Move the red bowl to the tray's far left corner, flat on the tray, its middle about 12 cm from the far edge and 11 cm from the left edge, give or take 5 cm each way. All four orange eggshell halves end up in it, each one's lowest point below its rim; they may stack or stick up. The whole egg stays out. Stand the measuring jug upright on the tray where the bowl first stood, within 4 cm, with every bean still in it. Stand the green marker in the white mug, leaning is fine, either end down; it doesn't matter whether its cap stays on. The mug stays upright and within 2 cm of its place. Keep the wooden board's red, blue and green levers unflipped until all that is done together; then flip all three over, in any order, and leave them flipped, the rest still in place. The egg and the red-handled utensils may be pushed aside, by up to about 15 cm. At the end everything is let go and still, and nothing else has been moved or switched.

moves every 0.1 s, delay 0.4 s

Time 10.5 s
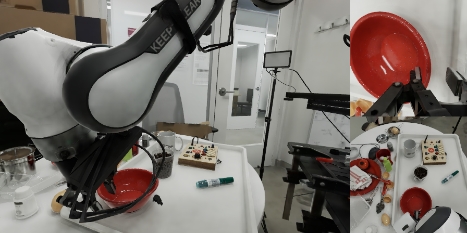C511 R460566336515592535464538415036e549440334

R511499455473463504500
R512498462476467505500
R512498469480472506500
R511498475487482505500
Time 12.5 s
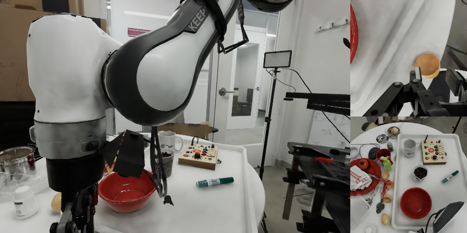C511 R462568310501600499519499402036e553435345

R501498502
R501498501
hold
hold
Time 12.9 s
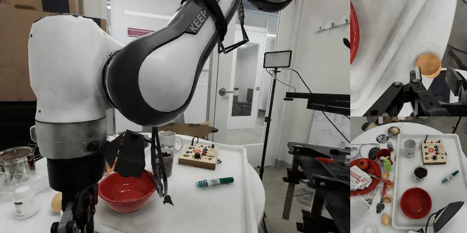C511 R462568310500600500519500402036e553435345

hold
hold
hold
hold
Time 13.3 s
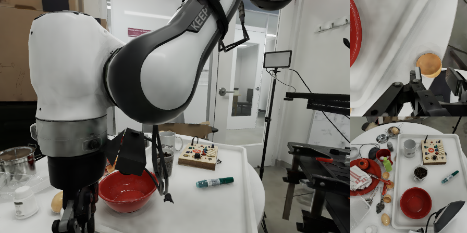C511 R462567311500600500520500402036e553434345

R500501500500500499528
R500501500500500499528
R500502500500491499525
R499503501500483499516
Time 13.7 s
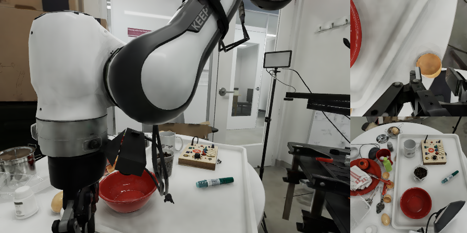C511 R462567311500600500519500402036e553434345

R499504501499475499507
R499506500499470499500
R500509498498475498500
R500512497498481498500
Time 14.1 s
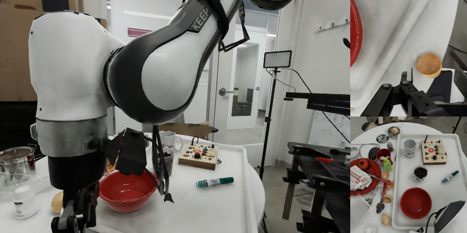C511 R462567311500600501522501402060e553434345

R500521496498488498500
R498527496498493498500
R496532495498496499500
R493534496498497500500
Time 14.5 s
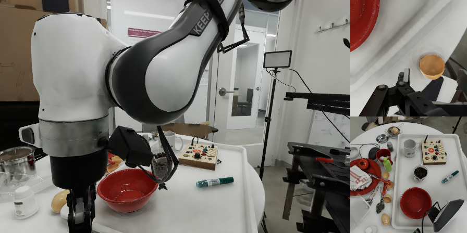C511 R462567312499600502545502411064e553435346

R491527497498497500500
R489519496498498501500
R488511496499498501500
R488507496499498502500
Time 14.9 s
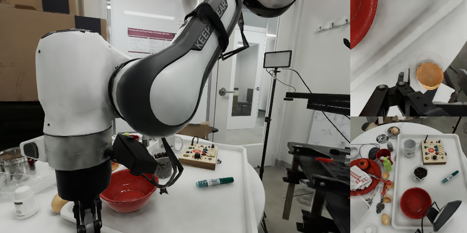C511 R464572312501600502550501413064e553437346

R489506496499497502500
R490507496499497501500
R492507497
R494506497
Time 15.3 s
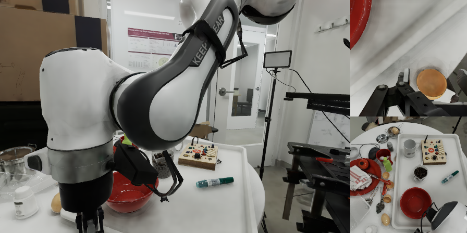C511 R464577312502600501550500413064e552441347

R497504498
R498501499
hold
R501498501
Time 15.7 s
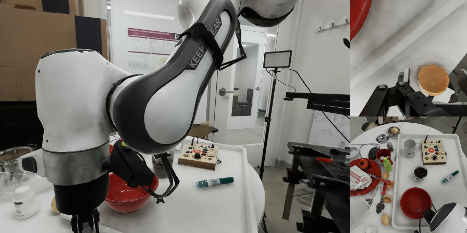C511 R462578311501600500552500414064e551443346

R502498500
R503498500
R503498500
R503498500
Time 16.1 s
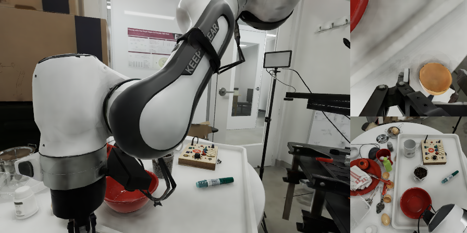C511 R461579311500600500552500415064e551445346

R503498500
R503498500
R503498500
R503499500500501500460
R502499500500500500460
R502499500500500500460
R502499501500500500460
R502499501500500500460
R502499501500500500460
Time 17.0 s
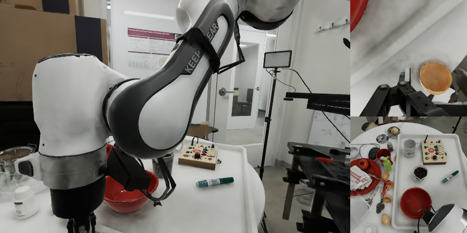C511 R461579311500600500552500415056e551445346

R501499501500500500460
hold
hold
hold
